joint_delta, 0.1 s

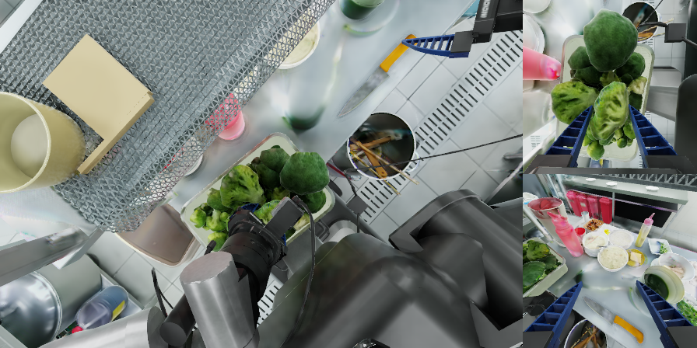R joints 44 -58 -68 -96 56 -83 27, 234 -509 289, 70 40 -59, 49 -87 0, 102. L joints -98 43 -75 -139 -97 -67 -122, 168 -44 178, -2 -32 -95, -100 -3 3, 65. Camera 255 -118 752, -2 1 -100, -74 -67 1

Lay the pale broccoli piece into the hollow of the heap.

L513509487491473501470493
